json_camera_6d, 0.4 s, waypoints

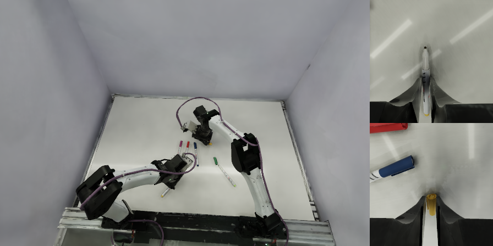R 115 107 1094, -16 51 84, 30 -79 53, 13. L -59 299 962, 23 33 92, 77 52 -38, 9. Camera 978, -1 -57 -82
{"right": {"position": [0.115, 0.107, 1.094], "rotation": [-0.941, -0.339, 0.027, 0.300, -0.790, 0.535], "gripper": 0.013}, "left": {"position": [-0.059, 0.299, 0.962], "rotation": [0.602, -0.787, 0.137, 0.766, 0.520, -0.377], "gripper": 0.009}}

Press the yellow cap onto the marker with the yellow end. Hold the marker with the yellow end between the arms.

{"right": {"position": [0.105, 0.044, 1.033], "rotation": [-0.778, -0.628, -0.035, 0.571, -0.729, 0.378], "gripper": 0.000}, "left": {"position": [-0.037, 0.251, 0.908], "rotation": [0.590, -0.807, 0.023, 0.657, 0.463, -0.595], "gripper": 0.000}}
